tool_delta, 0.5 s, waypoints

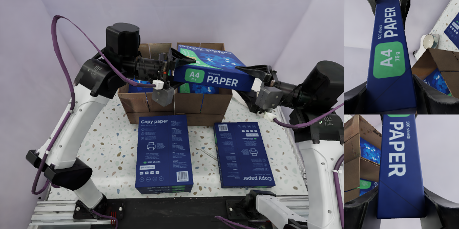R 170 390 368, -92 3 39, 16 -89 44, 49. L 43 378 383, 98 21 -1, -20 91 -36, 51. Camera 851, -1 84 54, 100 2 0

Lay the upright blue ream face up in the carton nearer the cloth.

R474475510496502488457 L482529498501504504456
